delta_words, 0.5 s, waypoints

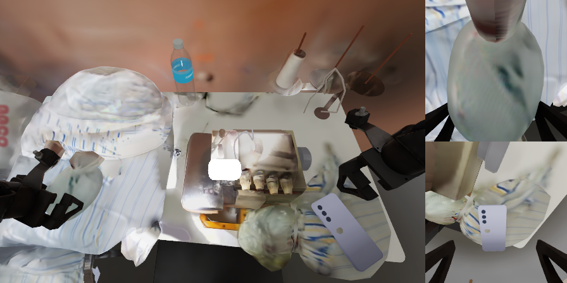R 303 370 127, 0 100 0, 91 0 42, 99. L -352 456 100, 11 96 25, 94 -2 -35, 89. Base. Camera 577, 0 87 49, 100 0 0

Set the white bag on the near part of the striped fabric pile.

R right 0 tipaway 0 open 1 L right 1 down 22 tipaway 0 close 39 B500500500
